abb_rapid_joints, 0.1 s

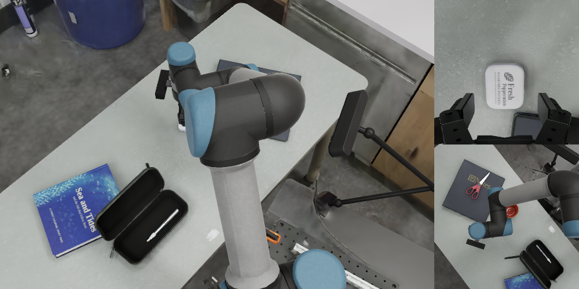R joints -222 -51 96 -135 -90 -65, 571 -329 67, 0 0 -100, 40 -92 0, 62. Camera 51 342 1304, 26 -43 -86, -85 -52 0
MoveAbsJ [-221.7,-51.2,95.9,-134.8,-90.1,-65.4], vmax, fine, tool0;
g_MoveTo 61.6;

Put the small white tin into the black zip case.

MoveAbsJ [-221.6,-50.1,96.3,-136.0,-90.1,-65.4], vmax, fine, tool0;
g_MoveTo 62.3;
